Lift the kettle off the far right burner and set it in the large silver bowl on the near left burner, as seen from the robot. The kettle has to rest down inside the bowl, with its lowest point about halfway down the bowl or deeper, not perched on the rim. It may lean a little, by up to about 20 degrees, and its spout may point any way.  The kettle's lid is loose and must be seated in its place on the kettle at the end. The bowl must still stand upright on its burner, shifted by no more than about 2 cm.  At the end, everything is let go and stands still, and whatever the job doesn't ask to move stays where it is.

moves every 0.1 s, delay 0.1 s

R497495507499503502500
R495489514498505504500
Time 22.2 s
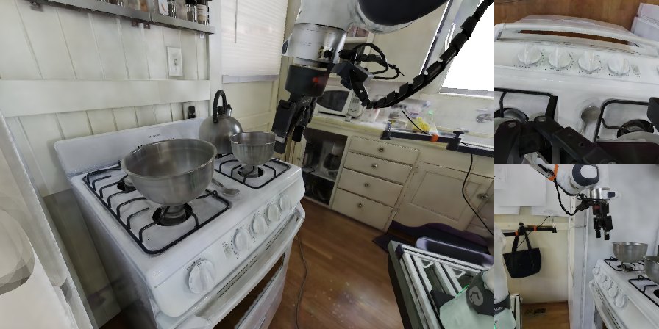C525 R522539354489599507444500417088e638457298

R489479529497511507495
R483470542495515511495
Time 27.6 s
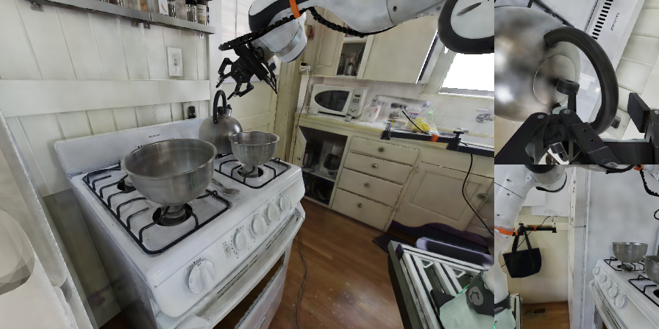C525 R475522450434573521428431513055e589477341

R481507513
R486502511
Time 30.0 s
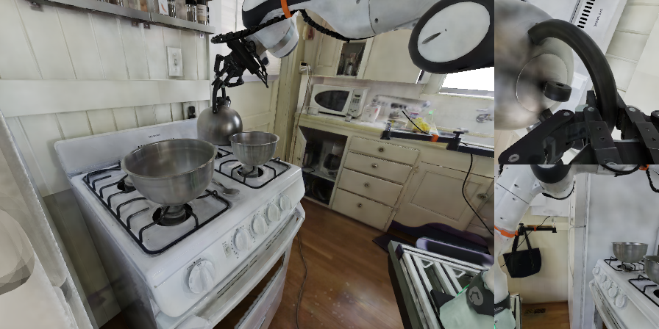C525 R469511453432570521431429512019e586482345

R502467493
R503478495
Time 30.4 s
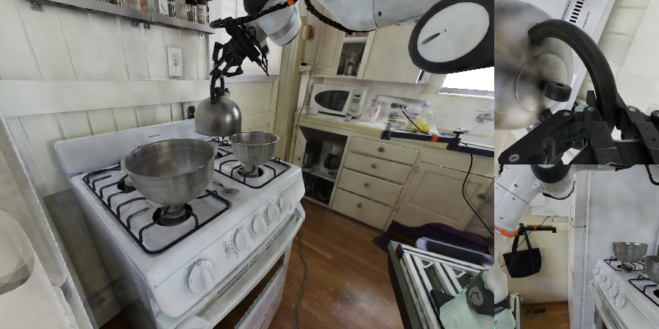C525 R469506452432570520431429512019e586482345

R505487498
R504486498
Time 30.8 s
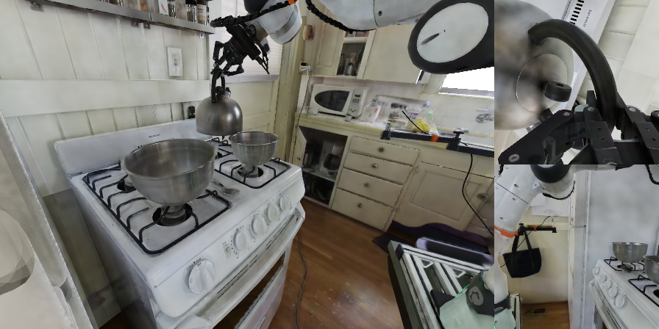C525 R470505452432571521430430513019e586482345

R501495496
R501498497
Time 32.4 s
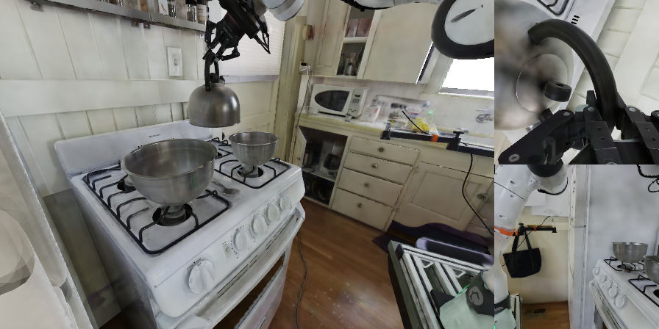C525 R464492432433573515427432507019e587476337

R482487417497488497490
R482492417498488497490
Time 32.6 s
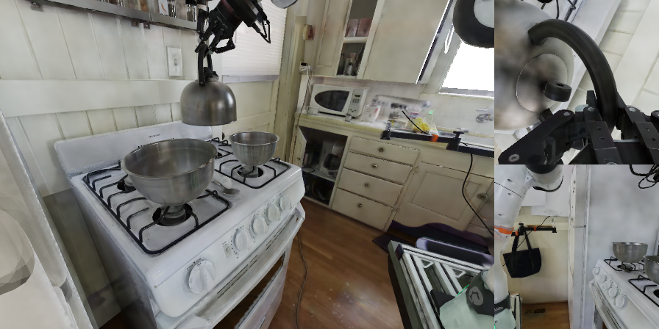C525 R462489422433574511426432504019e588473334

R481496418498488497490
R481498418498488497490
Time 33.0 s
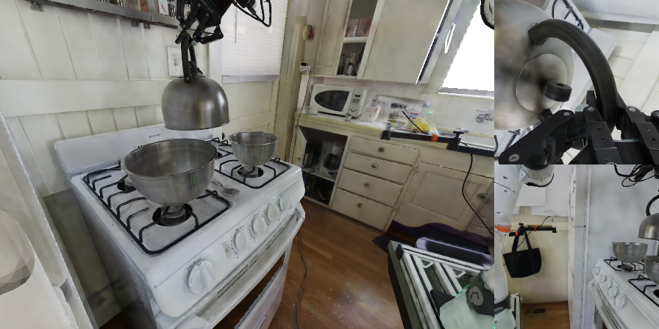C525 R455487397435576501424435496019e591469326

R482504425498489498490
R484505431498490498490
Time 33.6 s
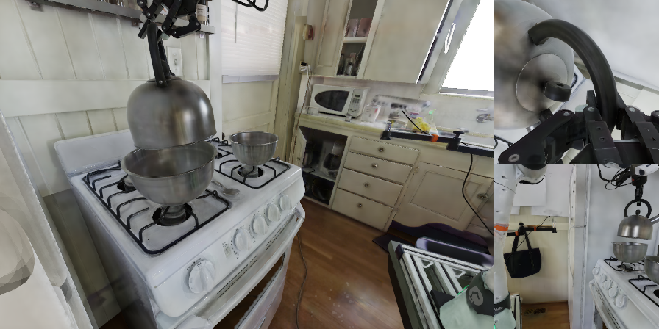C525 R448488367439578490423438485019e592467319

R496502489
R497500494
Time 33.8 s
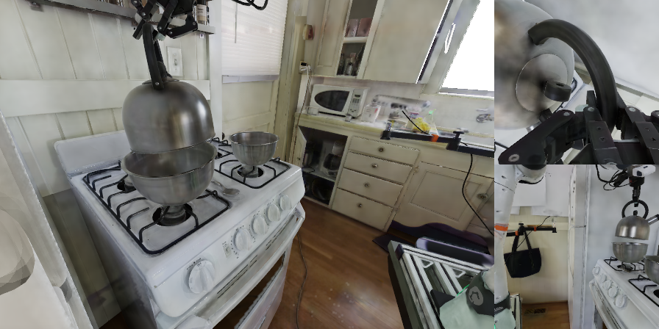C525 R448489364440579489423439484019e592466319

R497499498
R497499499
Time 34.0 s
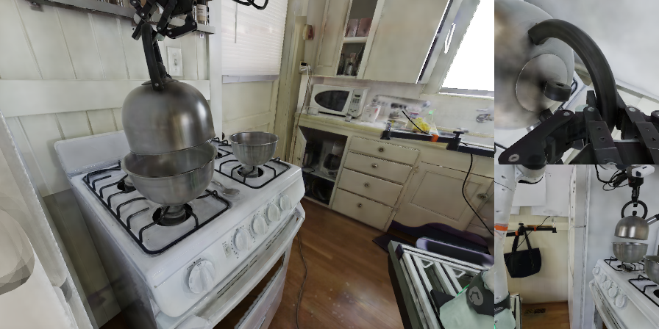C525 R448489363440579489422439484019e592466318

R496499499
R496499499
R496499499
R496499500
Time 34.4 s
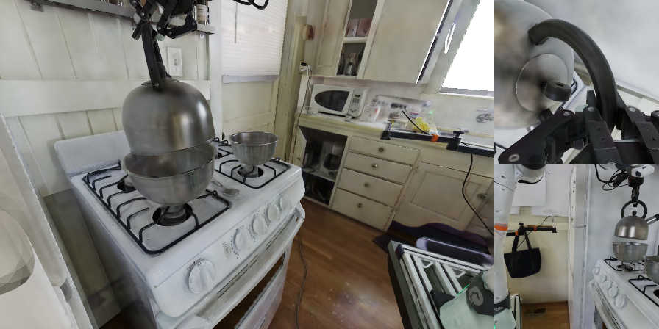C525 R448489362440579489422439484019e592466318

R497499501
R497499503
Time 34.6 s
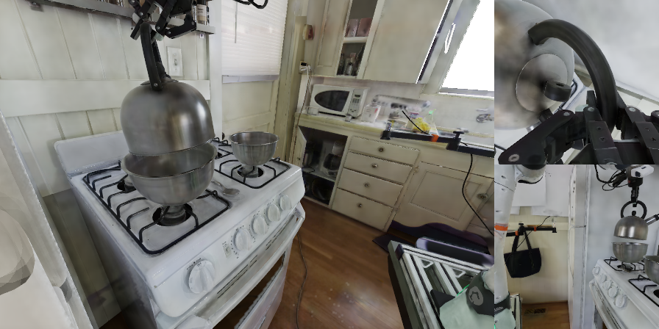C525 R447489362440579489422439484019e592466318

R498499503
R498500502
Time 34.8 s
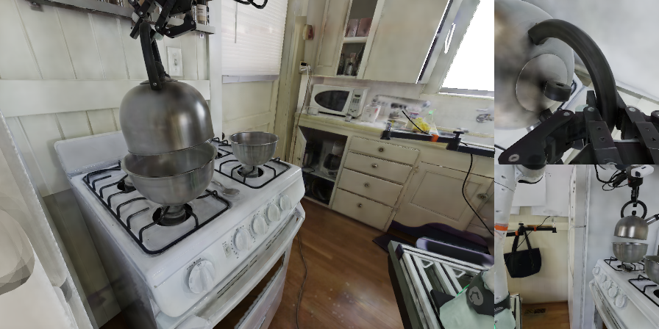C525 R447489362439579489423438484019e592466318

R498501501
hold
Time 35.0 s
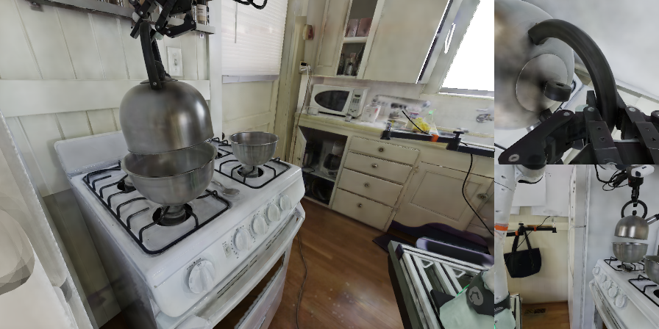C525 R447489363439579489423438484019e592466318

hold
hold
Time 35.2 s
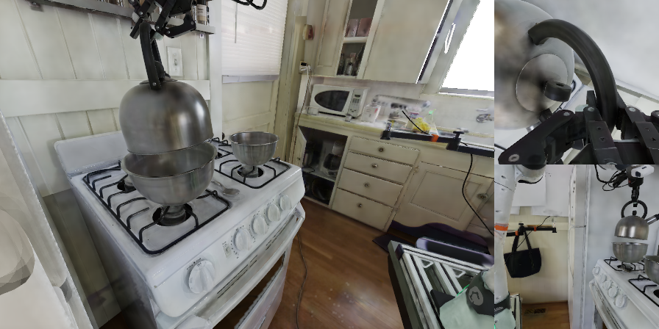C525 R447489362439579489423438484019e592466318

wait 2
R498503500
R497506500
R497511499
R497514499
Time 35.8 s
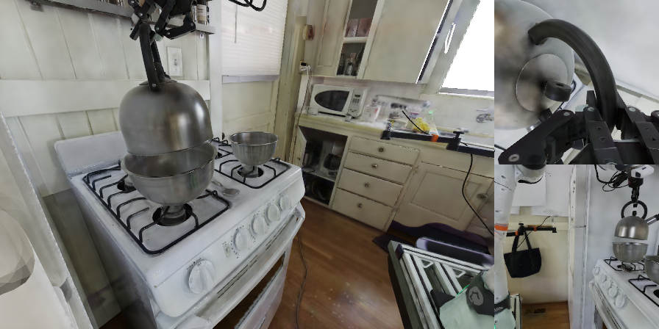C525 R447490362439579489423438485019e592466318

R498517499
R499518499
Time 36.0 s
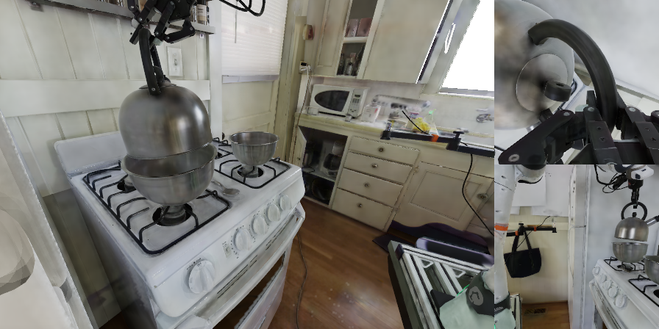C525 R446492362439579489423438485019e592466318

R500518499
R501518498
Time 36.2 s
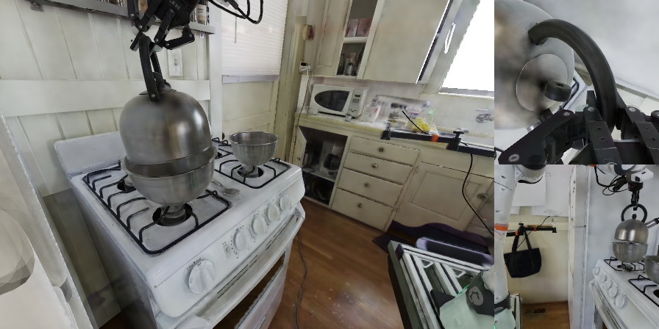C525 R446495363439579490423438486019e592466318

R501517498
R502517497
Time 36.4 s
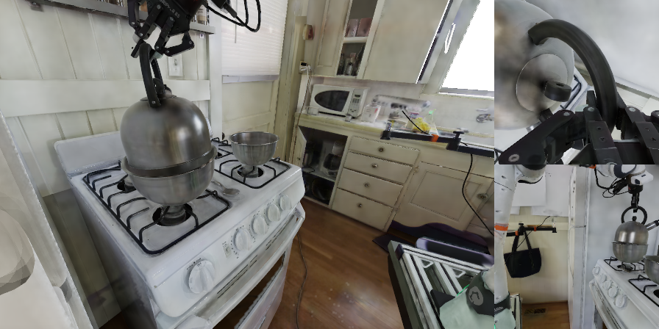C525 R445498363439579490422439486019e592466318

R503517497
R503516496
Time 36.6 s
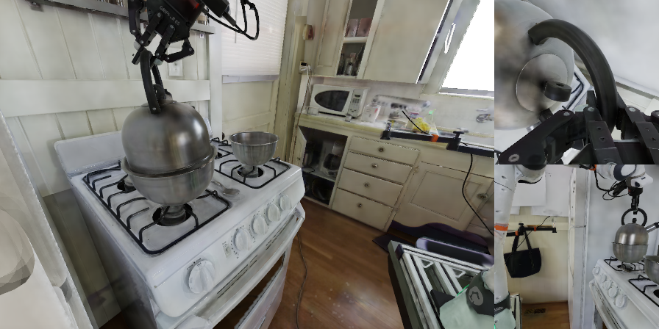C525 R445501363440579491422439486019e592466318

R504516496
R504515496500497501490
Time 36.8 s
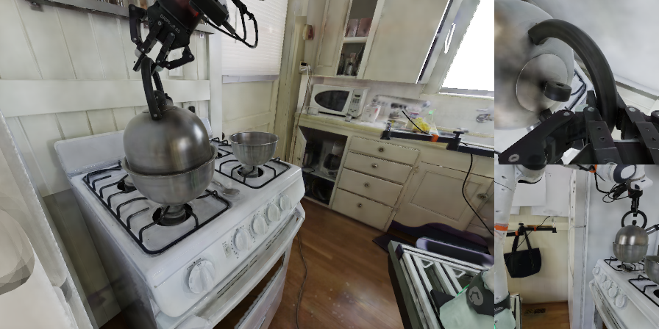C525 R445504363440579491422439486019e592466318

R504513496500497502490
R504511495500497502490
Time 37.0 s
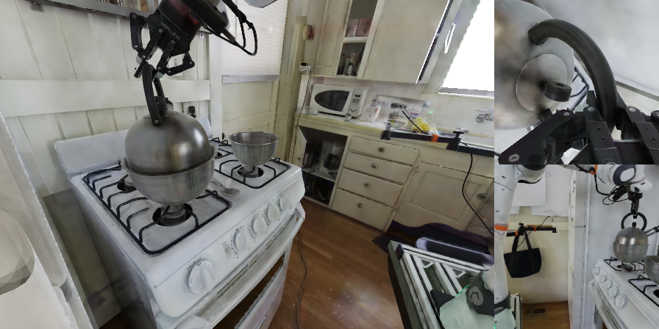C525 R445507363440580491422440486019e592466318

R504508495499497502490
R504506495499498502490
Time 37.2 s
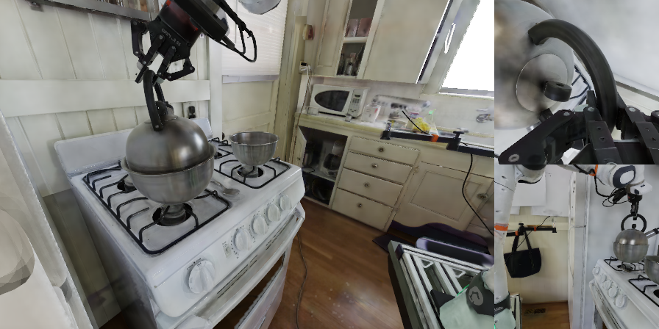C525 R445509363440580491422439486019e592466318

R505503496500498502490
R504501497500497502490
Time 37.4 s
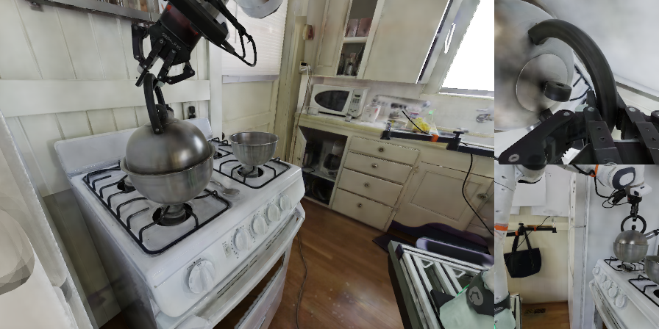C525 R445510363440579490422439486019e592466318

R504501496500497502490
R504501497500497501490
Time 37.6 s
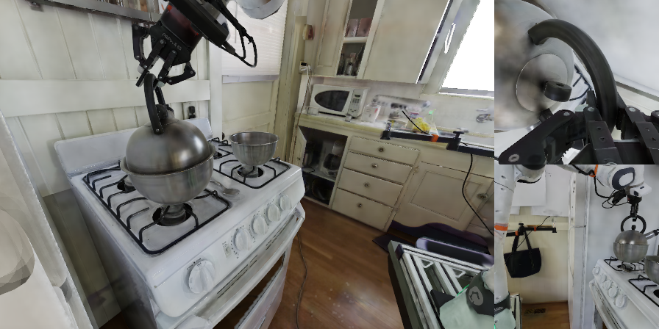C525 R445510363440579491422439486019e593466318

R503501497
R503501497
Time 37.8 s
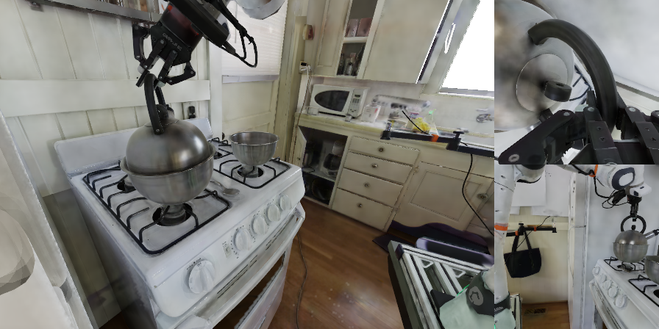C525 R445510363440579491422439486019e593466318

R503501497
R503501497
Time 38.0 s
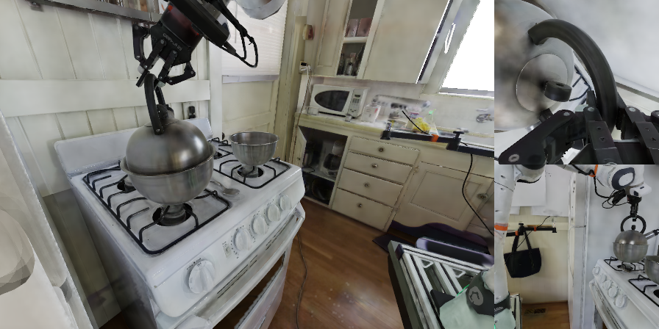C525 R445510363440579490422439485019e593466318

R502501498
R502500500
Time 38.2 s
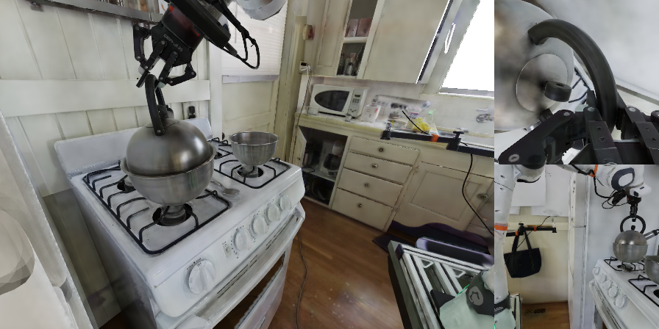C525 R446510362439579489423438484019e593465317

hold
hold
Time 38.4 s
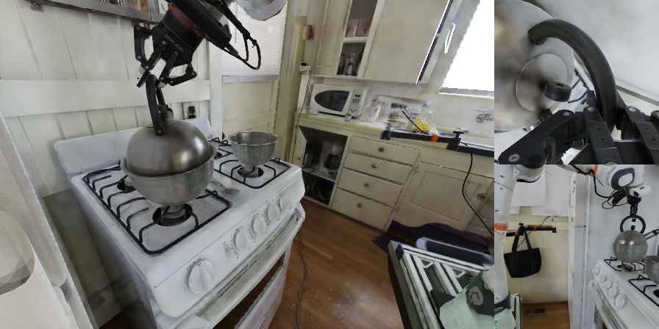C525 R446510362439579489423438484019e594465317

hold
hold
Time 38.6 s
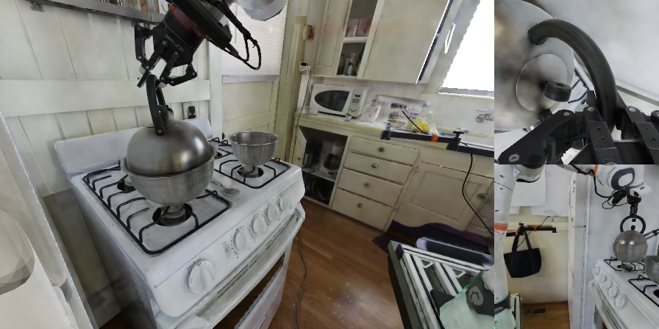C525 R446510362439579489423438484019e594465317

hold
R500500499500500500537
R500500499500500500537
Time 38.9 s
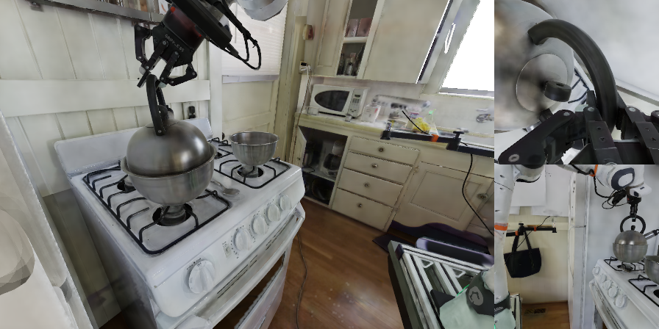C525 R446510362439579489423438484019e594465317

R500500500500500500536
R501503500500500499527
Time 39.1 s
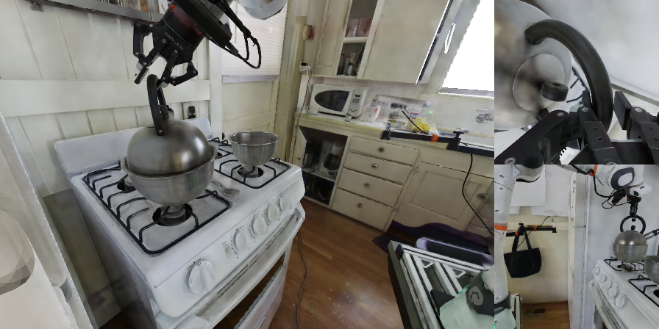C525 R446509362438578489424437484032e594465317

R500507501499500499518
R500509501499500498509
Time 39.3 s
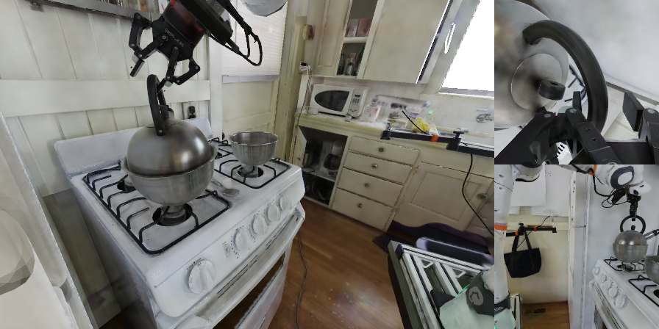C525 R446508362438578489424437484050e594465317

R500508500
R499506500
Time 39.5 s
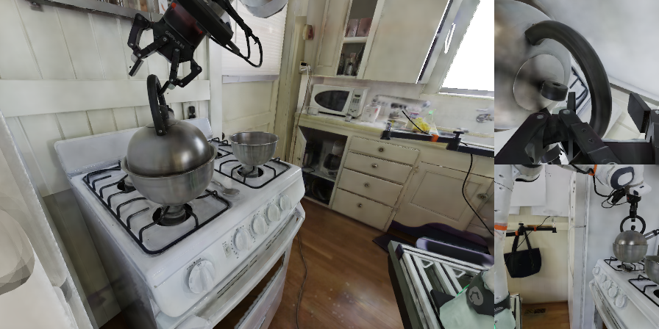C525 R446509362438578489424437484055e594465317

R498504500
R498502501
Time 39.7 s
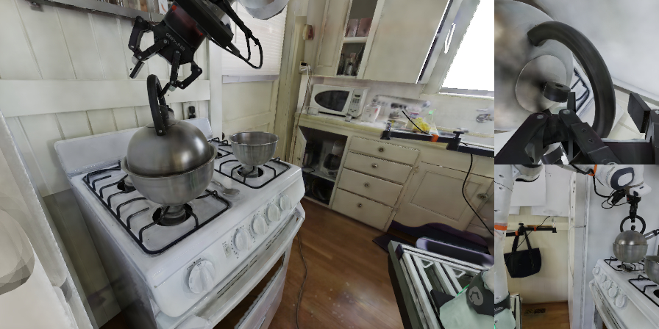C525 R447510362439578489423438484055e594465317

R498501501
hold
